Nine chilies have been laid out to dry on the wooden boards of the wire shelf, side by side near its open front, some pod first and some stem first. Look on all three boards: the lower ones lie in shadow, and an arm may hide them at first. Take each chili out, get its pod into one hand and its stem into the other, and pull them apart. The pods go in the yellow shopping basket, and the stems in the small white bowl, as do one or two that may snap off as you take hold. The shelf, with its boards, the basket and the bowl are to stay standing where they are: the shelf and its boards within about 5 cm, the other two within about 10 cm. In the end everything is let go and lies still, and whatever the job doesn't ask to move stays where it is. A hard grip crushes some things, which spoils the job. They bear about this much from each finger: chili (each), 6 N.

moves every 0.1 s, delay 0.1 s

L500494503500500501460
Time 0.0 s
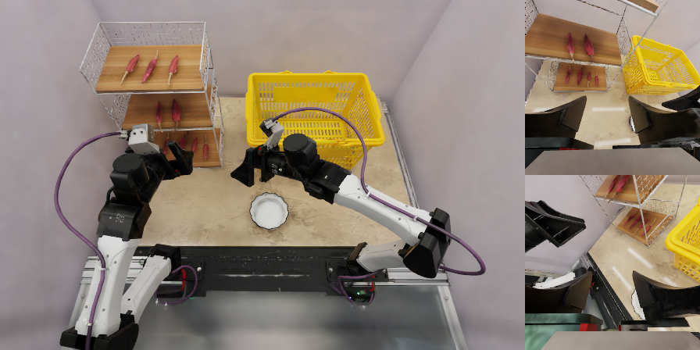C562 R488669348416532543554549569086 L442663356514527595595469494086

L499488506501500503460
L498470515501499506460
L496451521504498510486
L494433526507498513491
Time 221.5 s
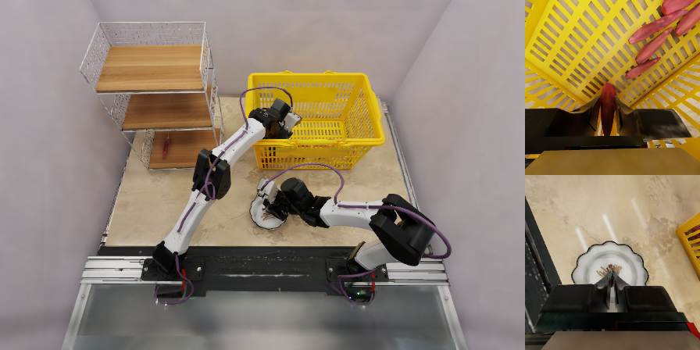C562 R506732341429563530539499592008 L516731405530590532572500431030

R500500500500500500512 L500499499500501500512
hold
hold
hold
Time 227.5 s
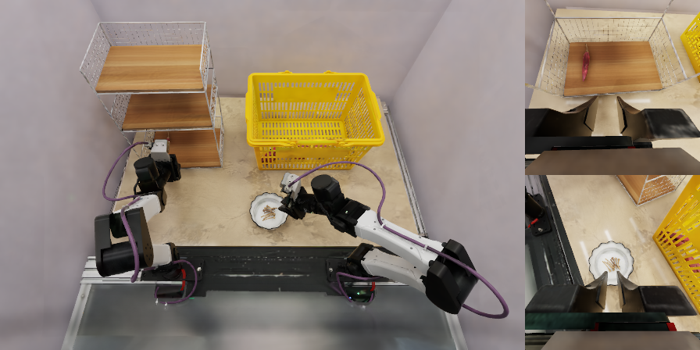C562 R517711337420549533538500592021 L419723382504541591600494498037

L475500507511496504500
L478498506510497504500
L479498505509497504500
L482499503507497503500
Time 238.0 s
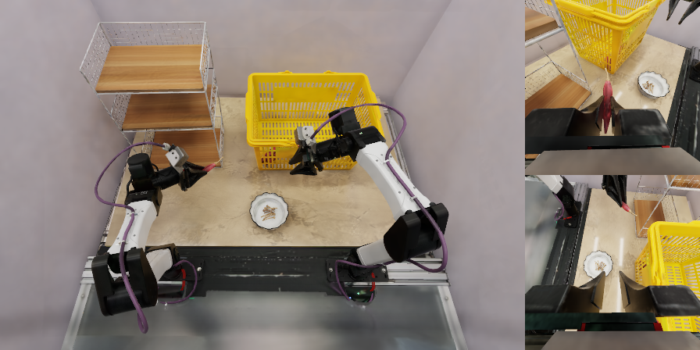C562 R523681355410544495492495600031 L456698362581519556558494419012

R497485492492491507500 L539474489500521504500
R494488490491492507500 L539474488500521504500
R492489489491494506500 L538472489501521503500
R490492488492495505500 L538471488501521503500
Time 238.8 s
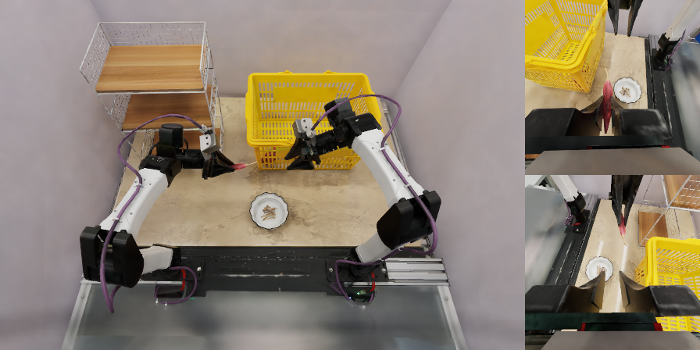C562 R520676355409539485483496598031 L481685357595526516518495402012

R493499491493499503500 L520480489502513501500
R495500490493499502500 L516481490502510501500
R497500488494498502500 L515480491503509500500
R497500488494498502500 L513481492503508500500
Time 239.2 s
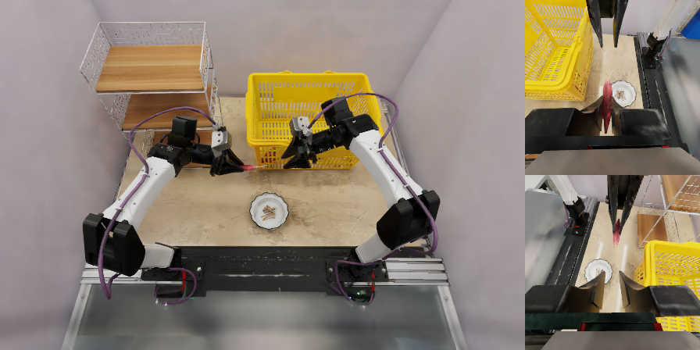C562 R517675356408538486483496598031 L489681355596529502504495400012

R498500487494498501500 L510482494503507499500
R498500487494498501500 L508483496503506499500
R499500487494498501500 L508484496503506499500
R499500488494498501500 L509483495503506499500
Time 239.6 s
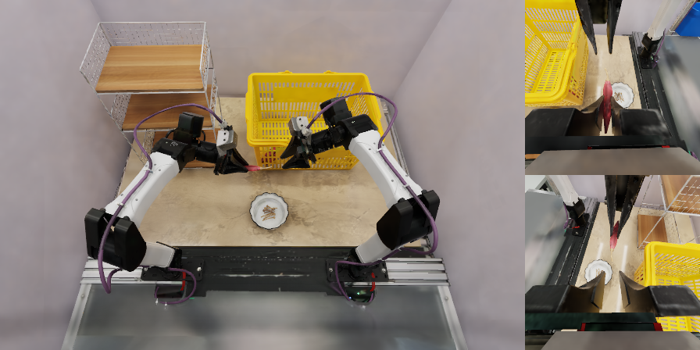C562 R517675356408537485483497598031 L492679354595530497498495400012

R500500489494498501500 L509482495503506499500
R500500490495499501500 L507483495503505498500
R500500492496499501500 L504484497503504498500
R500500495 L502486497503503498500
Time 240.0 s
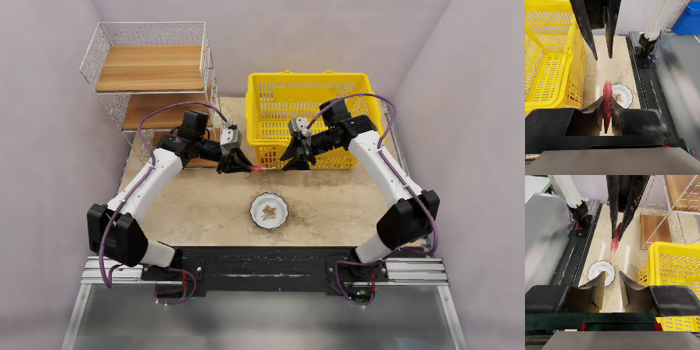C562 R516675354408536483482499598031 L495678353595530493495495400012

R500498498 L501486498503503498500
L501486498503502498500
L502485498503502498500
L501487498503502498500
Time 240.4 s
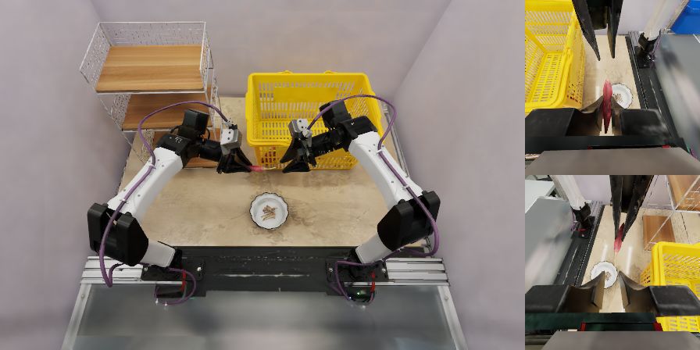C562 R516675353408535482481502598031 L495678353595531493494495400012

R500499502 L501491497502502498500
R500500502 L500496497
R500499502 L500499498
R500499502
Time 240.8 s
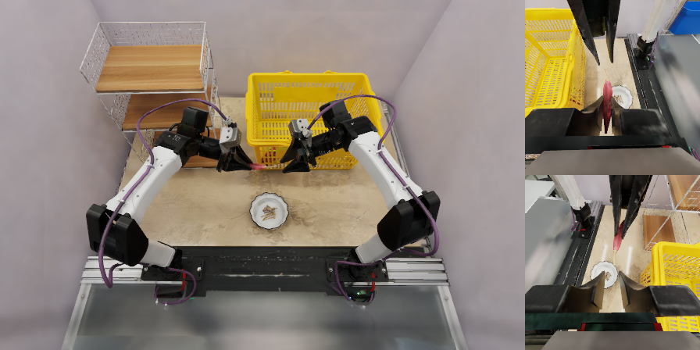C562 R516675353408535482481502598031 L495675353595529492492497400012

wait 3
R496501502501500499500
R492502502502500498500
R486502502
R483503503
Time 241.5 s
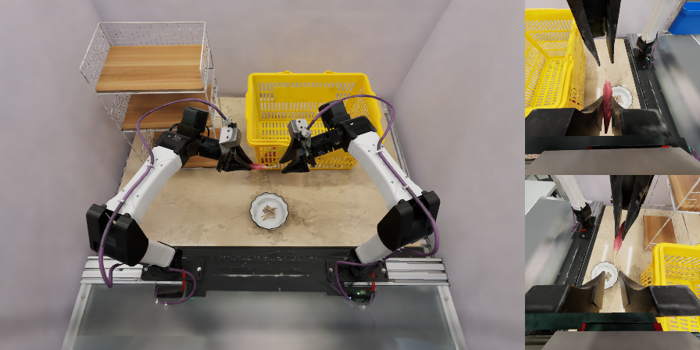C562 R515675352408535481480502598031 L495675352595529492492497400012

R484504505502502498500
R490505506502503498500
R492507506501503497500
R493509505501503497500
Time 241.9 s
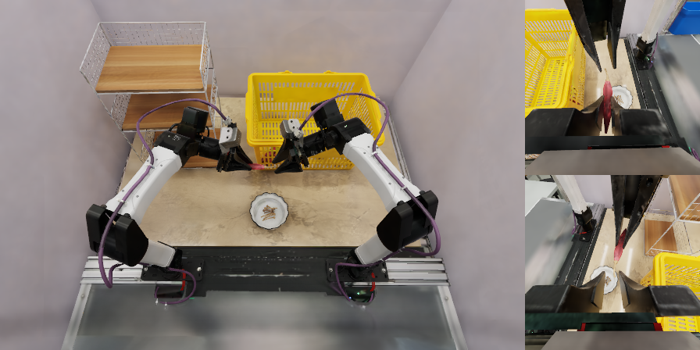C562 R510674351408535480479501598031 L495675352595529492492498400012

R492509503501503497500
R492510503501503497500
R492510504501503497500
R494508504501503497500
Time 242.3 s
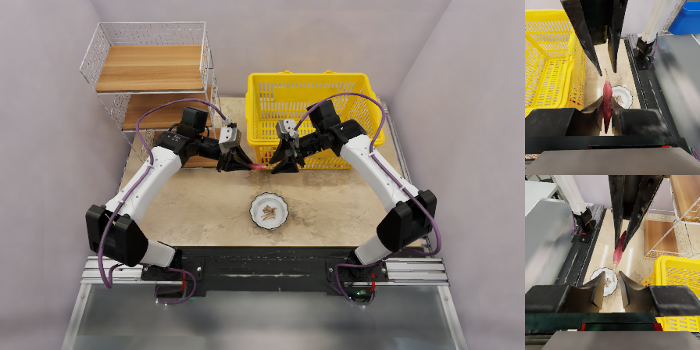C562 R508674351409535480479502598031 L495675352595529492492498400012

R497507505501503498500
R499508505501503497500
R500508505501503497500
R501509504501503497500
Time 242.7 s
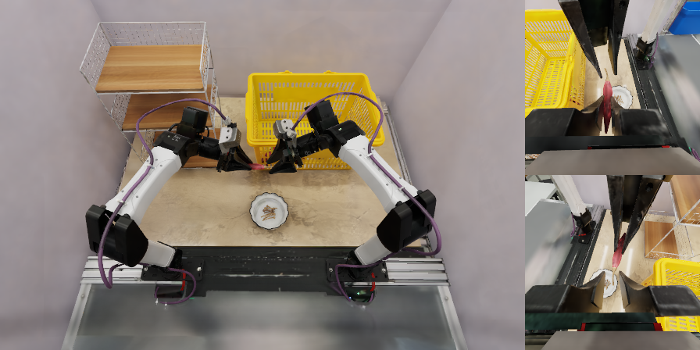C562 R506674351408535480479501598031 L495675352595529492492498400012

R501509504501503497500
R501508503501502498500
R500504502
hold
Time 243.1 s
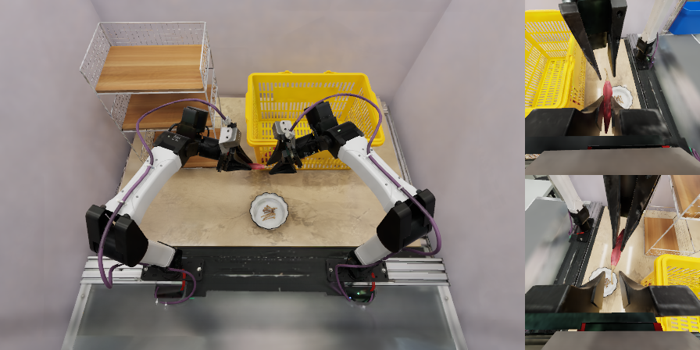C562 R507676352409537482481502598031 L495675352595529492492498400012

hold
hold
hold
hold
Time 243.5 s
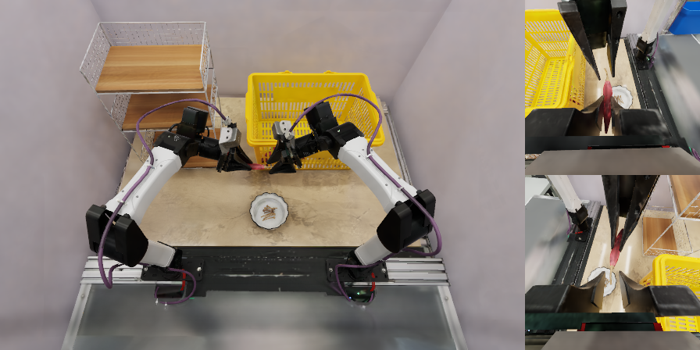C562 R507676352409537483481501598031 L495675352595529492492498400012

hold
R501500498
R501500497
R501500497500500500475
R500499498500500500475
R500499499500500500483
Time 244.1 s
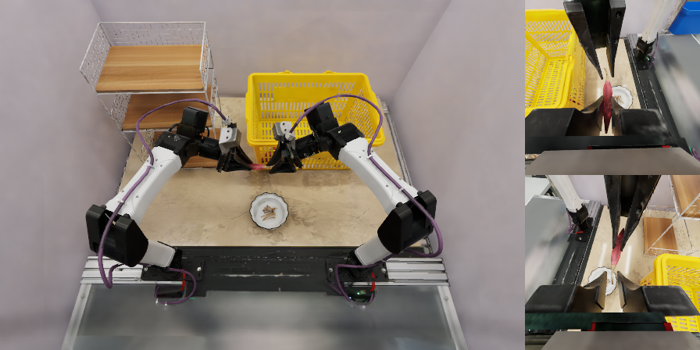C562 R507676352409537483482501598015 L495675352595529492492498400012

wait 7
R502499500 L498500500
R504499500 L496500500
R507499499 L493500500
R509498499 L491501500
R511498499 L489501500
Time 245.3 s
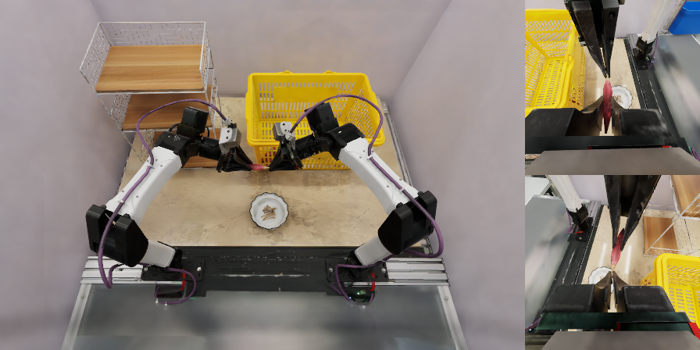C562 R507677351409538483482501598005 L495675352595529491491498400012

R510497499 L489500501
R509496500 L491499501
R506495500 L495497499
R504494501 L497496499
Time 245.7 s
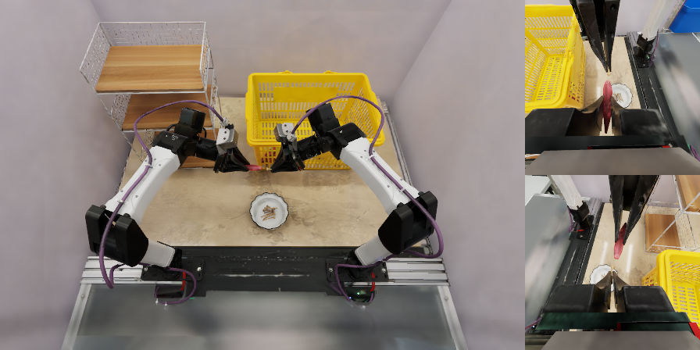C562 R509678351410539482482503598005 L493676352595530492492497400012

R504494502 L498496500
R503494502 L498495500
R503494502 L498495500
R501494501 L499495501
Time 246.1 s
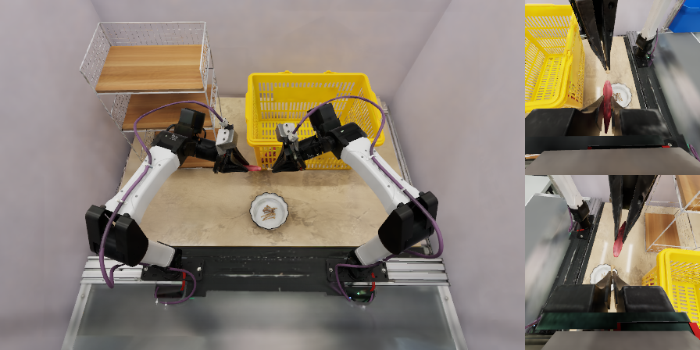C562 R510677351410539482482503598005 L492676352595530491492497400012

R500495500 L500495501
R499496500 L500496501
L500497501
hold
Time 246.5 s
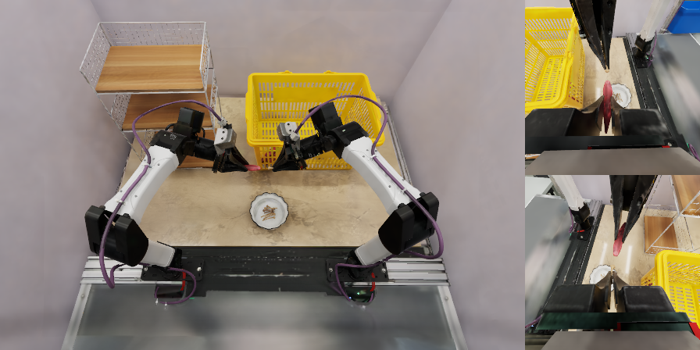C562 R510676351409537482481501598005 L492675352595529491491497400012

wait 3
R500503500 L502500505500498502500
R499506499500502498500 L503499510500496503500
R499514498501503496500 L508495521501492506500
R499521496501505494500 L513494531501487509500
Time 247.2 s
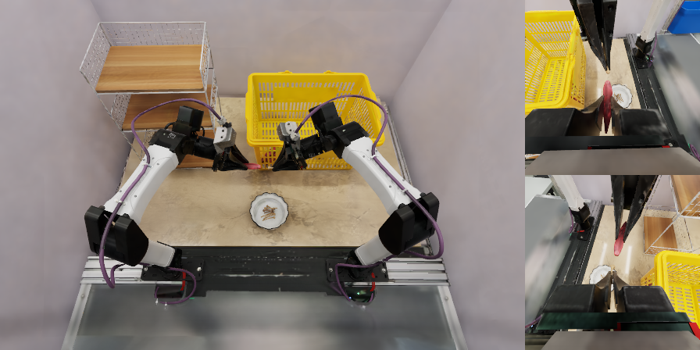C562 R510675351409537482481500598005 L492674353595529492492499400012

R499531496501507491500 L518492540501483511500
R497536497500509490500 L521491543500480512500
R497537499501510489500 L521491545499477512500
R498537501501511489500 L521493547499476511500
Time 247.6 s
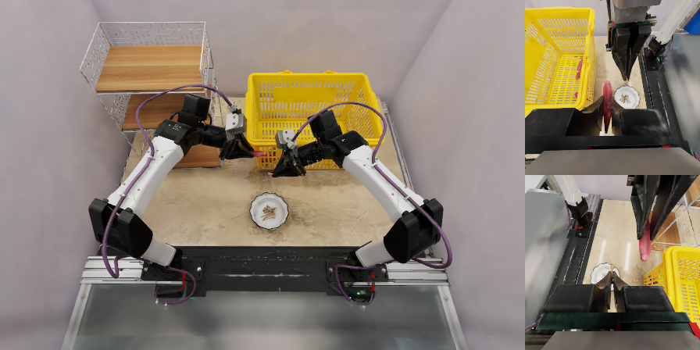C562 R510680348410541485484501599005 L496670360594535501501500400012

R498536502502512490500 L520497549499475511500
R498536503502512490500 L520501550498476511500
R498536503502512491500 L520506551498477510500
R498534504502512491500 L519511550497477510500
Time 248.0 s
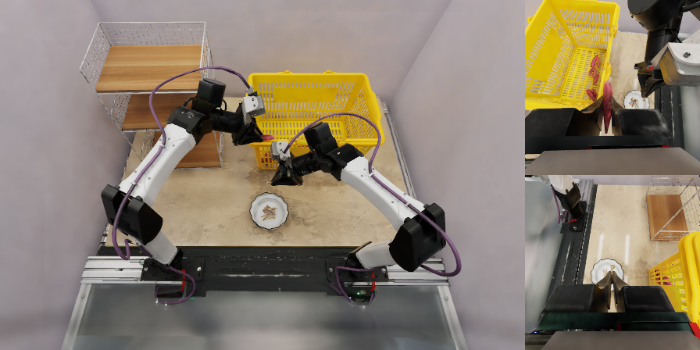C562 R509689345413549492491502600005 L504666374588544518519501402012

R498535503502513491500 L518517546496478510500
R498534503502513491500 L518520544495479510500
R499534502502513492500 L518523541495480509500
R499533503502513492500 L518525540495481509500
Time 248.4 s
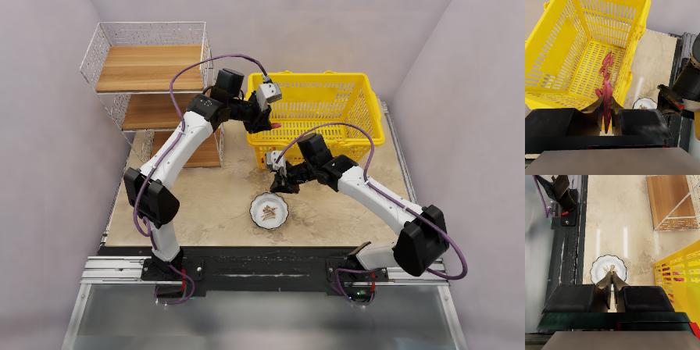C562 R508698343416555498499502600005 L511670388580552529534500406012

R500533504502514493500 L517529537496482508500
R499533503503514493500 L518529535496482508500
R500532503503514493500 L517532532496483508500
R500531502503514493500 L518532531497483507500
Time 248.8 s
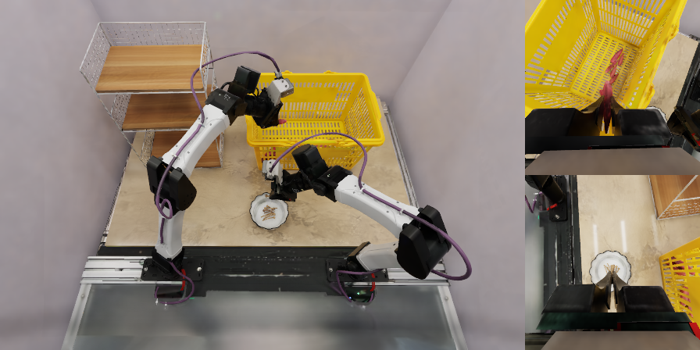C562 R508705341420559503506502600005 L516677397573558535543499410012

R500530503503514494500 L517535528497483507500
R501531503503515494500 L516537526497483506500
R500531503503515495500 L514538524498483506500
R499530504503514495500 L514538522498484505500
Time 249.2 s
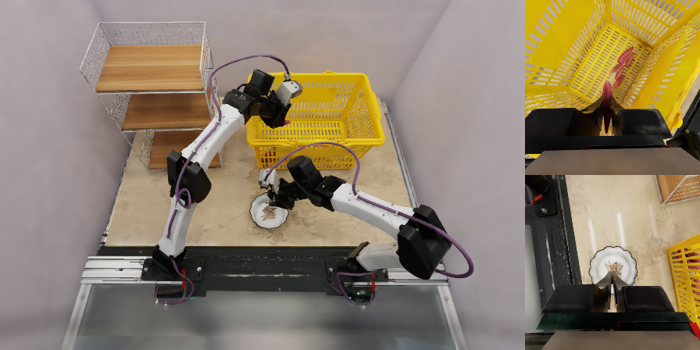C562 R508714339425565510515502599005 L521690406565565540554498416012

R497528506503514496500 L512539519499484505500
R497528508503513497500 L512538519500485505500
R497529508502513498500 L509539516499485505500
R498531508501512498500 L508540515499486506500
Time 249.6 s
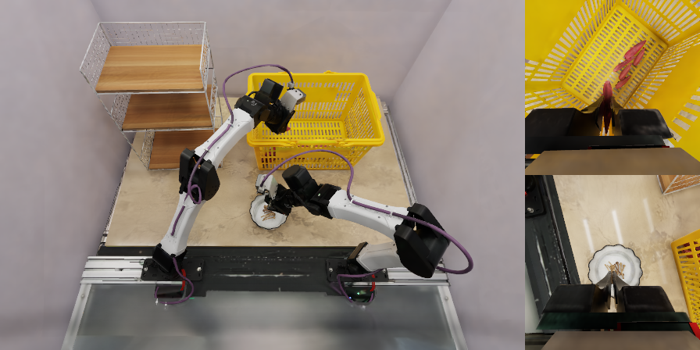C562 R507720338427567517523500597005 L524703409556572541562497422012

R498527507502511499500 L504541512498486506500
R498524507502510501500 L501540509498487507500
R499519507502509501500 L500526507500489505500
R499517507502508501500 L497524503499490506500
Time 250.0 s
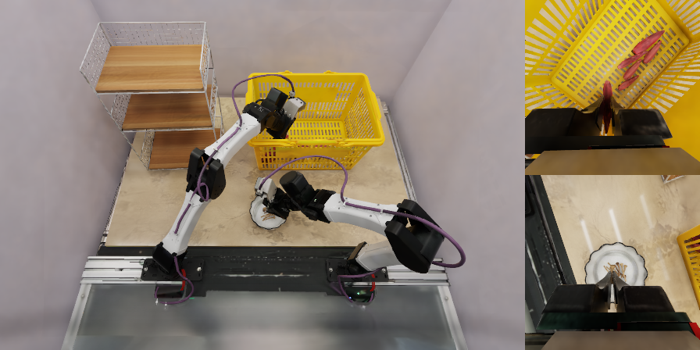C562 R507726338429567521529501596005 L524716411548578541568496427012

R499516506503508501500 L495525499498491507500
R500517505502507501500 L495526497497492508500
R501518503502507500500 L492529494495492509500
R501516505502506501500 L491529493494493510500
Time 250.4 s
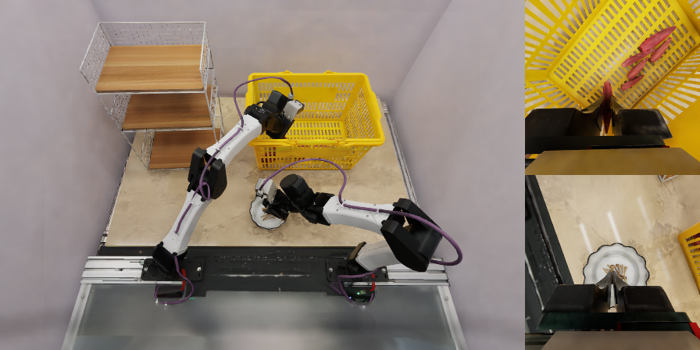C562 R506727338428565524532501595005 L522719411544580541571497430012

R501515505502506501500 L492522493495493509500
R501514504502506500500 L495513496498494507500
R502513504502505500500 L495508496499494506500
R502512504502505499500 L495507496500494506500
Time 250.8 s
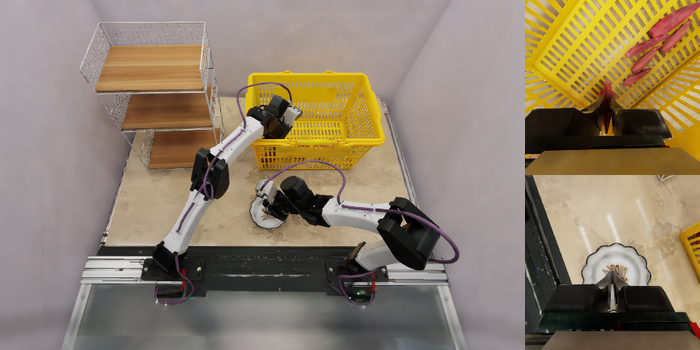C562 R505729339427563526534502594005 L519727408537586535573496432012

R503513503501505499500 L495508496500494506500
R503513503501505499500 L495508497500495505500
R504513502501505498500 L496508497500495505500
R504512501501504498500 L496508496499495505500
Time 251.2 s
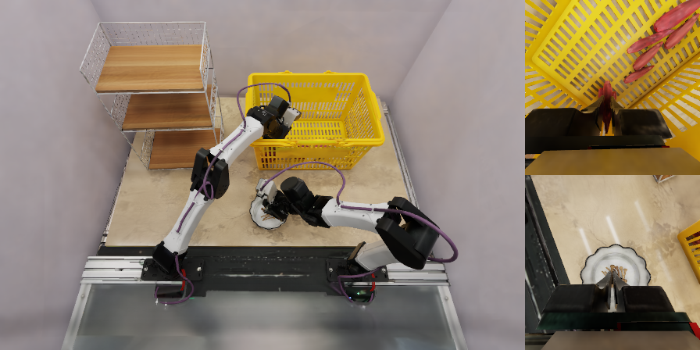C562 R505730339427562527536501593005 L518727407535587534574497433012

R502505502 L496508497500495505500
R500500503 L497507498500495505500
R500499502 L498506500501496504500
L498506501502496504500
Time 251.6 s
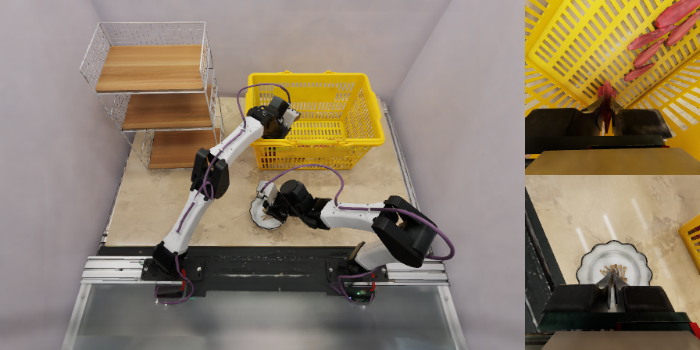C562 R506732340428563530539500592005 L517728406534588533575496433012

L499506501502496504500
R501501499 L499506502502496504500
L500505501502496503500
L501505500501498502500
